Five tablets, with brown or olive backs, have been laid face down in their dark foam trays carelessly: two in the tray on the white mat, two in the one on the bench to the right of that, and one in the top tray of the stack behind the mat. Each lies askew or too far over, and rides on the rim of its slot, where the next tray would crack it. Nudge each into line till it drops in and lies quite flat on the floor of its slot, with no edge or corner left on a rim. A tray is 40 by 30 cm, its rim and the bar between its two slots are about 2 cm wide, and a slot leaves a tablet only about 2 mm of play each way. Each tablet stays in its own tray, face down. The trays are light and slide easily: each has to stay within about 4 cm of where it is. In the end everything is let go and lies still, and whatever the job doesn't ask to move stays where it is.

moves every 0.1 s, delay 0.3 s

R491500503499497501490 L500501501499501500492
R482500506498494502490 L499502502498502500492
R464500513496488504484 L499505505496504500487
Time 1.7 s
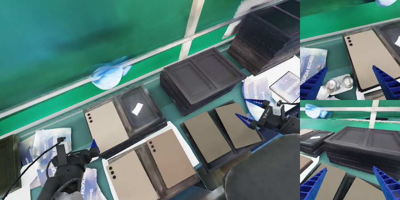C563 R617662325429527565567500574104e661611221 L429664284482559578597500522103e470650180

R451500517494483505489 L499507507495505499491
R440499518494480504484 L498508508495506499487
R436500517494480503489 L497508508494507500491
R434501513495481502484 L497508508493507499487
R434501511496482501489 L498507508494507499491
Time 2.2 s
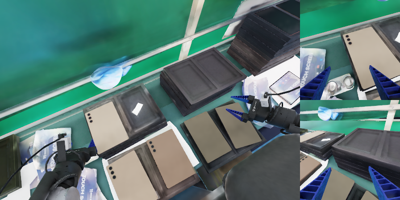C563 R601662331416527548552509585083e665612237 L428666285487564576599501517087e465648183

R434503507497483499484 L498507508494507499488
R434504504498484497489 L498508508494506499492
R434507500499485495484 L497507508494506500487
R434508498500486494489 L498507507494507500491
R434510495501487493484 L498507508494506499487
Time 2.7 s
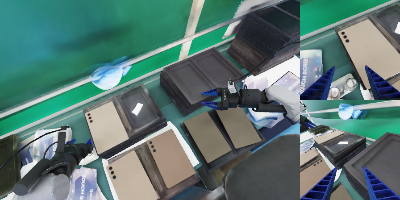C563 R567663337406528517522517596058e660616269 L427670289496572569600501504068e457643189

R434511493501488493490 L498507508494506499491
R434514490502488492485 L498507507494506499487
R434516489503489491489 L497506507494506500491
R435518486504490490484 L498506507495506500487
R436521485504490490489 L499506507495505499491
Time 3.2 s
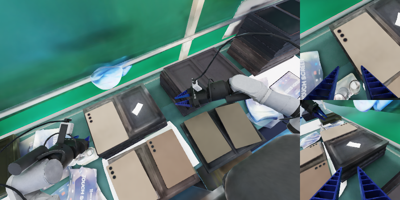C563 R534669335409540495501516599033e642619293 L425673293504579561600500493049e452638198

R438525483505490490487 L498507505495505499487
R440529483505491489492 L498506506495505499491
R447532483505493489489 L498507506495505499488
R453533485505494490493 L499506506495505500492
R469527490503496493500 L498506505495504500487
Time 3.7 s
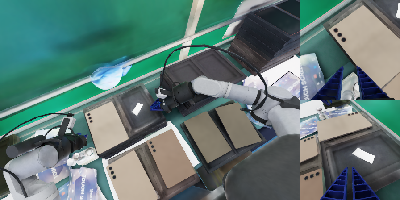C563 R501680327419557483486510599009e613621306 L424677296510584553599499483029e448633206

R481520495502498496500 L498506505496504500491
R493514500 L498507504496504499490
R496509499 L498508504496504499494
R500506501 L499508505496504500491
R500505500 L499508504497503500500
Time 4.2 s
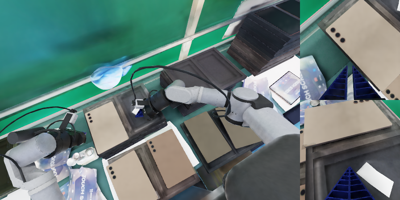C563 R483692322428567481479506598000e589623306 L423680298514588545597497476010e447628214

R503507499 L500505503498502500500
R506510498 L500504502
R506510497 L500502502
R506509497
R506509498
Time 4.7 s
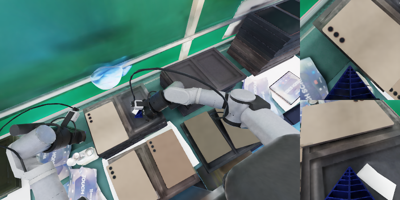C563 R482694322428566481479505598000e587624305 L423683300517590540596495471000e447625220

R506509498
R506509498
R506509498
R506509498
R506509498
R507510497 L502508499
R508511497 L503517498
R508512497 L503522496
R509513497 L502521497
R510514497499499497500 L501515497
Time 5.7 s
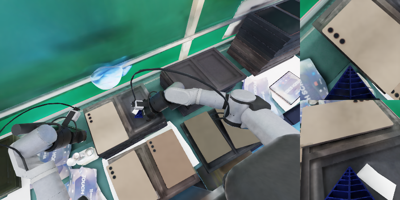C563 R482694322427566481480505598000e588625305 L423685301517590540595495470000e448625221

R510515496499499497500 L501510497
R511516496499500497500 L502505500
R511516496500500497500 L506503502
R511515496500500496500 L508502503499500499500
R511515496500499496500 L508501503e498498500
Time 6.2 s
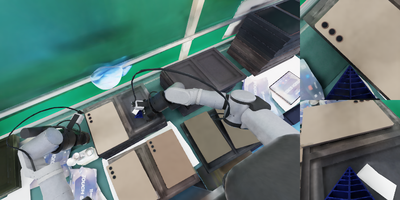C563 R482694322426565481479505598000e588625305 L424692300517590540595495470000e449628220

R511515497500499496500 L511500504500501498500e499499499
R511515496499499496500 L514500505
R511515496499499496500 L515500506
R511515497500499496500 L514501505
R511515497500499496500 L510502503
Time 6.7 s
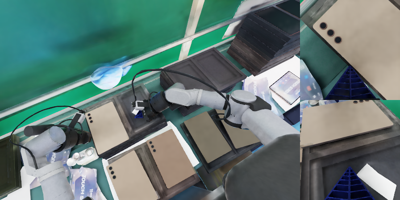C563 R482694322426565482480505598000e588626305 L425693301516591539596495471000e449628221

R511515496499499496500 L508502502
R510515496499499496500 L507502501
R510515496499499496500 L507502501
R510515496500499496500 L507502501
R510515496500500496500 L507502501
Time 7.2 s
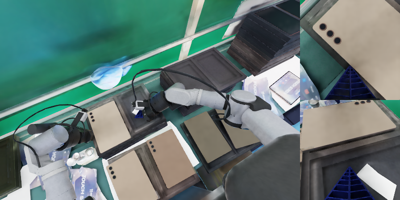C563 R482695322426565481480505598000e588626305 L427692302517590539595495471000e450628221

R510515496500499496500 L507502501
R510515496500499497500 L507502501
R511515496499499497500 L507502501
R511515496499500496500 L508503501
R511515496499500496500 L508504502501501499500
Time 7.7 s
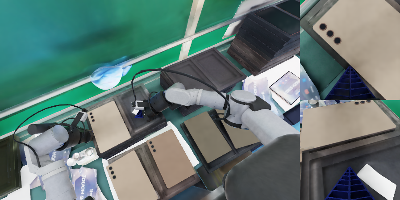C563 R482695322426565482480505598000e588625305 L427692302517590539595495471000e450628221

R510515496500499496500 L510504503
R511515496500499496500 L512503504
R512519495500498496500 L507503500
R510516496500499496500 L504503499
R510515496499500496500 L502502498
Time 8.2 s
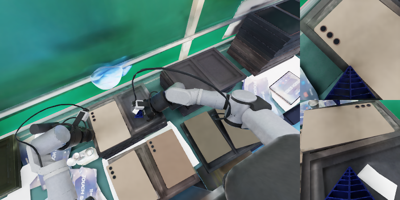C563 R482694322426565482480505598000e589625305 L429693304517590541595495470000e450629221

R510515496500499496500 L502502498
R510515496500499496500 L502502498
R510515496500499496500 L502502498
R510515496500499496500 L502502498
R510515496500499497500 L502502498
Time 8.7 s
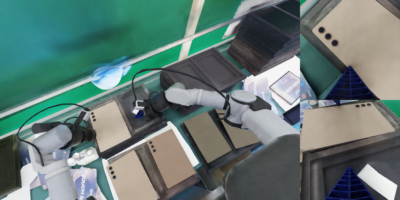C563 R482694322426565482480505598000e588625305 L430693304518590541595495470000e451629221

R510515496500499497500 L502502499
R510515496500499496500 L499497499
R510515496499499496500 L496493498
R510515496499499496500 L499485497
R510515496499499496500 L502479498500499501500
R510515496500499496500 L517475492500497501500
R510515496500499497500 L530475485499495501500
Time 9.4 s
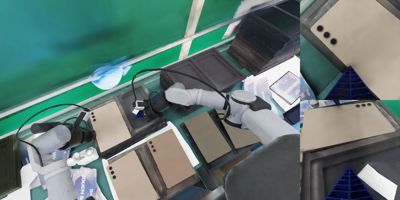C563 R483694322426565482480505598000e588626305 L431693303519590539595494469000e450629221

R510515496500499497500 L543481477499495503500
R510515496500500496500 L550485474499494503500
R510515496499500496500 L554492472499494502500
R510515496500499496500 L553495473499494503500e501507474
R510515496500499496500 L540501479499496502500e496498480
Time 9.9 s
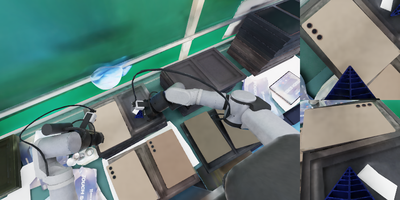C563 R482694322426565481480505598000e588626305 L445682295514592537598493479000e450634211

R511515496500499496500 L526505487500499502500
R511515496500499496500 L510503495
R510515496499499497500 L503500499e498497498
R510516496499499497500 L498498501
R511516496499499496500 L499498502
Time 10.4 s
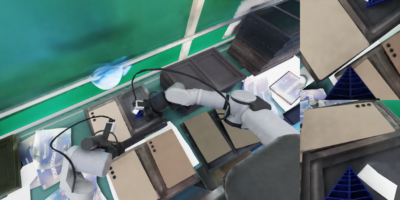C563 R482694322426565482480505598000e588625305 L465683284509593536599495488000e452638201

R511515496500499496500 L499498502
R511515496500499496500 L499498503
R510515496500500496500 L499498502
R510515496499500496500 L499498501
R510515496500499496500
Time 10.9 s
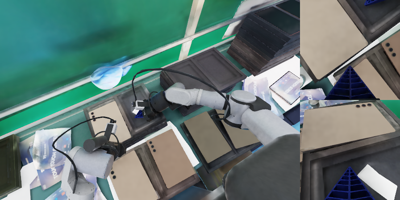C563 R482694322426565481479505598000e588626305 L466683283509593536599495488000e451638200

R511515496500499496500
R511515496500499496500
R510516496500499496500
R510516496500499496500
R510516496500499496500
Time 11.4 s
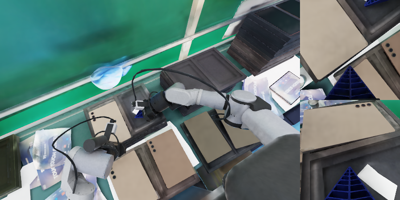C563 R482694322426565482480505598000e588626305 L466683283509593536599496487000e451638200

R510515496500499496500 L500508501
R510515496500499496500 L501515501
R511515496500499496500 L503521497
R511516496499499497500 L503520497e499499493
R510516496499499497500 L502516497e497497495
R510516496499500496500 L501511496
R510515496500499496500 L500507500
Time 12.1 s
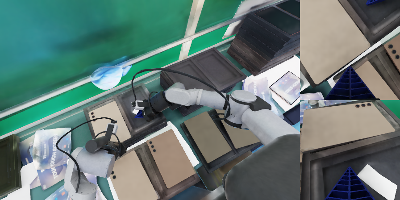C563 R482694322426565482480505598000e588626305 L466687285508592538599496488000e452639199

R511515496500499496500 L497505503
R511515496500499496500 L497501506
R510515496500499496500 L497499507501500500500
R510515496500499496500 L496499509
R511515495500499496500 L496499509
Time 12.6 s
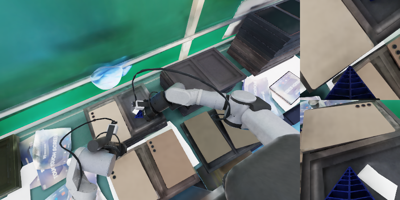C563 R482694322426565482480505598000e588626305 L465691285508593537599496488000e452638199

R511515495499499496500 L495500510
R511516495499499496500 L495500510
R511516495499499496500 L496501509
R510515495499499496500 L496501509
R510515495499499496500 L497502506
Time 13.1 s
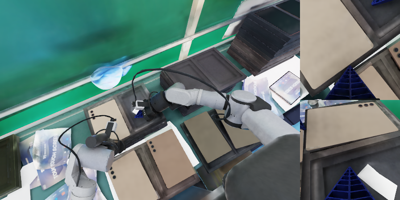C563 R482694322426565482480505598000e588626305 L464691288509592537599496488000e452638202

R510515495500499496500 L498502506
R510515495500499496500 L500502503
R510515495500499496500 L501502500
R510515495499499496500 L501502499
R510515495499499497500 L501502499
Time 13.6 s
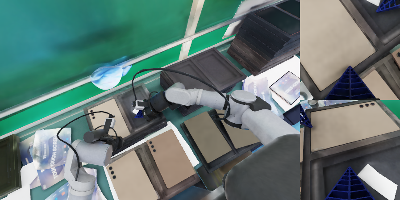C563 R482694322426565482480505598000e588626305 L461690292508592538599496488000e452637205

R510515495500499497500 L501502499
R510516495499499496500 L501502499
R510515495499499496500
R510515495499499496500
R510515495500499496500
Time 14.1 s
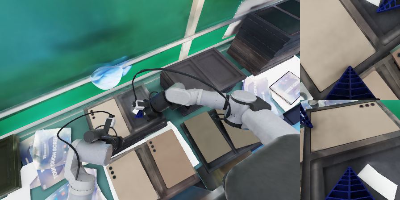C563 R482694322426565482480505598000e589626305 L462690293508592538599496488000e452637205

R510515495500499496500
R508499496500498496500 L501493497500501501500
R506484498500498496500 L502485495499503503500
R520475492501496495519 L505480482497509507519
R531469486502495495519 L508479471495515511519
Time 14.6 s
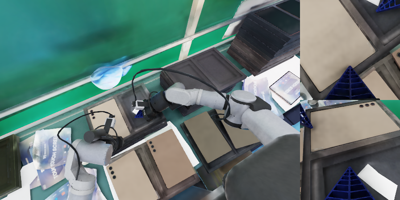C563 R483694322427566482480505598000e590625305 L462690292508592538599496487000e451637205

R547479476504492492532 L510489460493521513532
R554487470505491490520 L509497455493524513520e480475481
R559497467505491489529 L504506450492524510530e480471472
R561502465505492488520 L500510449492525508521
R561509464506493486529 L496514450492524505530
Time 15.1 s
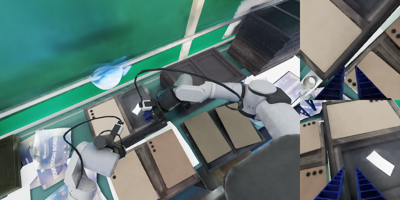C563 R498684316437574479473505596031e602616310 L465683279501596529593510464029e447631201

R560512464507493486520 L493517451493524502520
R558517462507494485530 L488519453493522499530
R557520463507495485520 L484520455493520498520
R551524464507495485520 L481522461494517496521
R547527467507496485511 L481523465494514495511
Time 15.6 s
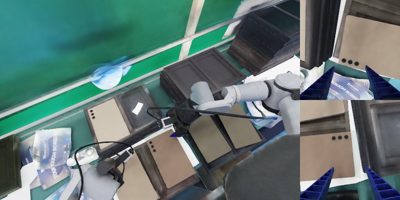C563 R529687300459589483464501593077e618608311 L463690254501599517565512425075e440619185

R531522474504497490506 L484518477496508496506
R519517482502498494500 L490513486497505498500
R509509492501499497500 L495506494
R503503495e496498502 L499502497e498494501
Re497496503 Le498494501
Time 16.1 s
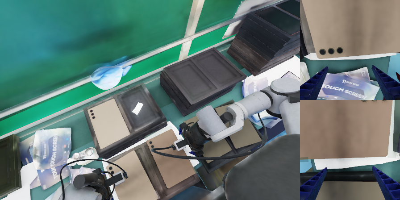C563 R550699286481598492458500591102e621612309 L455700239511599506543501410100e439609174

hold
hold
hold
R501509498 L500508501
R501517496 L500516502
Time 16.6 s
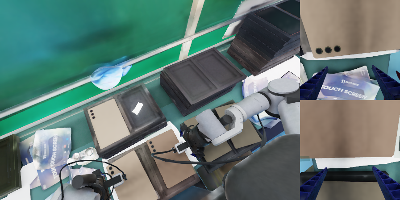C563 R551700284483598492457500590102e620613309 L455701237512599505542500409100e439609174

R500520495 L501520500
R500519498 L500518500
R500514499 L500513500e499501503
R500509499 L500509500e497496503
R496504497 L502504501
R493502496e490500503 L505501502
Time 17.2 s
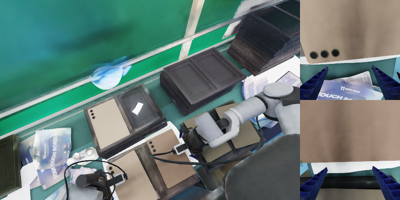C563 R552707283483598492458500591102e619617308 L455708238512599505542500409100e440613175

R493500496e490498504 L507499504501500499500
R493499498 L509499504
R494499497 L510500504501501499500
R493499496499499501500 L513500505e498498505
R492499496 L512500505e497498506
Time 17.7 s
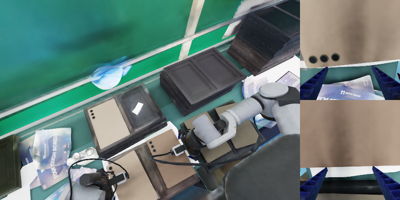C563 R550709282483598492458500591102e616618308 L456710239512599505543500410100e440613177

R490499495 L512500505
R489499494 L513500505
R490499495 L513500505
R490499495 L513500504
R490499495 L514500505
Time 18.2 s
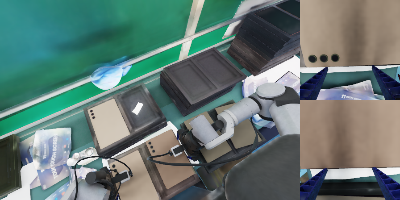C563 R548709281483598491458501591102e614618308 L460710241512599506542500409100e440614179

R490499495 L514499505
R492499496e491496503 L509499505
R493499497e493496503 L504500502
R495499498
R496499498
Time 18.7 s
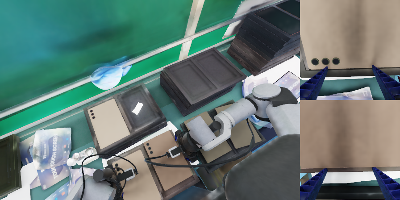C563 R545709280483598491458501591102e612619308 L466710243513599506542500409100e440617181

R496499498
R496499498
R496499498
R497499499
R497499499
R498500499
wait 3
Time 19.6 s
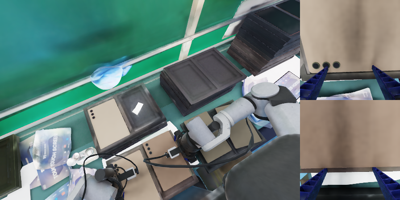C563 R544709280483598491457501590102e610619309 L467710243513599506542500409100e440618181

hold
L505499502
L510499505
L512500507
L509502507
L505504502
L501505496
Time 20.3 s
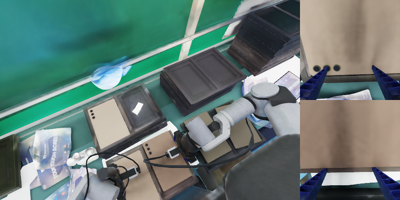C563 R544709279482598491457501590102e610619309 L469709244513599506542500409100e441619182

L499505495
Re497495503 L500504495
R498500499e494495503 L500504495
R497500499 L499504494
R495500498 L499504494
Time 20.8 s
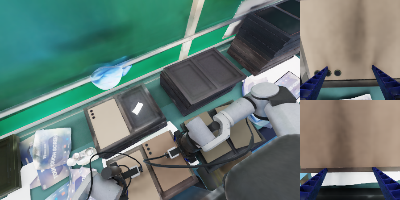C563 R544709279482598491457501590102e610619309 L471710245513599507542501409100e441621183

R495500498 L500504494
R496500498 L500504494
R498500498 L500504495
R498499498 L500504495
R498499498 L500504495
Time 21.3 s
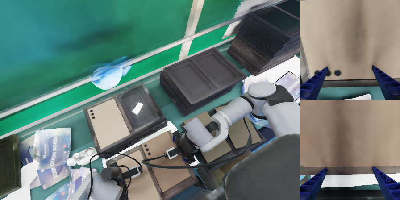C563 R542709279483598491457501590102e608618309 L471711245513599508541502409100e441621183

R498499498 L500504495
R498499498 L500504495
R498499498 L500504495
R498499498 L500504495
R501497500 L500503495
R504494502 L500503495
R501487503500497501500 L500504495
R498484505501494500500 L500504495
R491483510502485499500 L500504495
R485484514503477499500 L500504495
R479488517503474499500 L500504495
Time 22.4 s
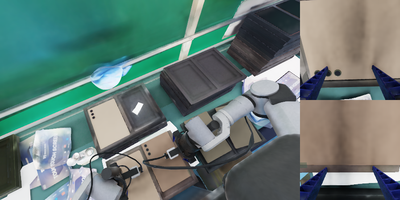C563 R542706279482598490454501589102e607616310 L471711245513599508541502409100e441621183

R479492517503473499500 L500504495
R478495518503473499500 L500504495
R479497517503472499500 L500504495
R480498518503473499500 L500504495
R480499518503473498500 L500504495
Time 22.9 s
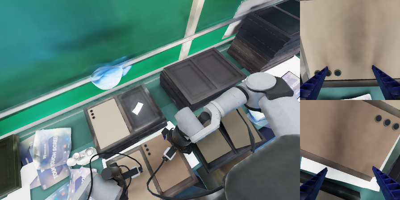C563 R532699284488598486420498560102e597609313 L471711245513599508541502409100e441621183

R480500518504473498500 L500504495
R480500518504473499500 L500504495
R482501517503473498500 L500504495
R481501517503473498500 L500504495
R482503517503475498500 L500504495
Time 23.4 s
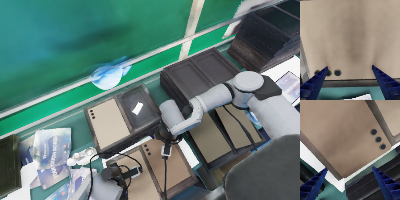C563 R520698290495599486401497510102e584606312 L471711245513599508541502409100e441621183

R484505517503477498500 L500504495
R489506513502484499500 L500504495
R494505510502491499500 L500504495
R499503506501496499500e493494498 L500504495
R501501503e496493500 L500504495
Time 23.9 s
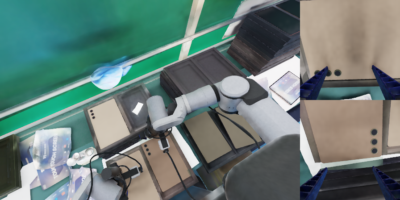C563 R510700296502599489407498463102e572606308 L471711245513599508541502409100e441621183

R503500505 L500504495
R503501504 L500503495
R503500503 L500504495
R502500503 L500504495
R502500502 L500504495
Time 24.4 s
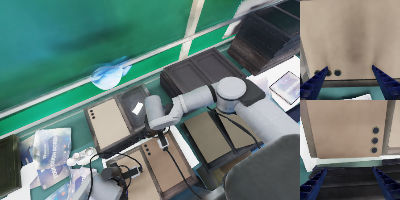C563 R509701298503599490410499457102e570605307 L471711245513599508541502409100e441621183

L500504495
L500504495
L500504495
L500504495
R500508499 L500504495
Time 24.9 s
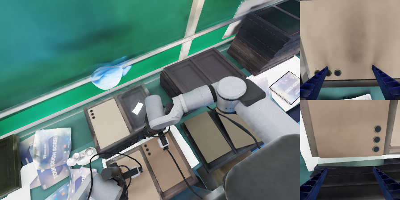C563 R510701298504599491410499457102e570605307 L471711245513599508541502409100e441621183

R500516498 L500504495
R499520498 L500504495
R499519499 L500504495
R499514500 L500504495
R500509500 L500504495
R501504497 L500504495
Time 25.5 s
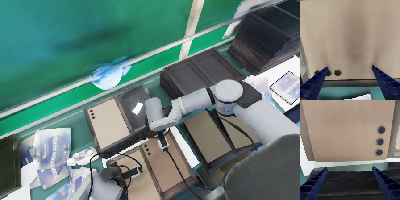C563 R510706298504599490410500457102e569608306 L471711245513599508541502409100e441621183

R502502494 L500503495
R503501491 L500504495
R504501491499499499500 L500504495
R505501488 L500504495
R505501486 L500504495
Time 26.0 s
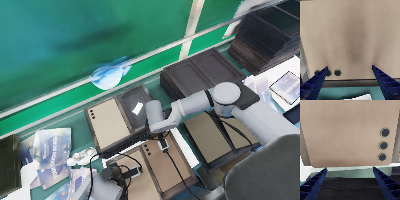C563 R510709297504599491410500457102e569610305 L471711245513599508541502409100e441621183

R505501486 L500503495
R506501487 L500503495
R505501488 L500504495
R504501489 L500504495
R502501496 L500504495
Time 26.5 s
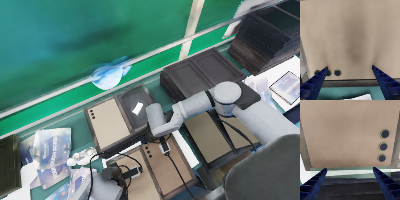C563 R512709293505599490410500457102e569609305 L471711245513599507541501409100e441621183

L500504495
L500504495
L500504495
L500504495
L500504495
